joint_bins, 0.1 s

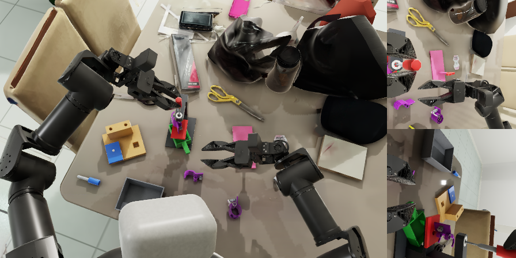R joints -22 -46 32 -97 -28 6 62, 428 -72 107, 6 93 -37, 100 -4 5, 33. L joints -70 33 -50 -86 21 42 -77, 537 22 268, -5 -76 -65, -100 7 0, 19. Camera 32 -48 1164, 42 2 -91, 7 -100 1

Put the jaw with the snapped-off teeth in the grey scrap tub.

128 127 130 121 120 133 111 93 128 128 128 128 128 128 128 0
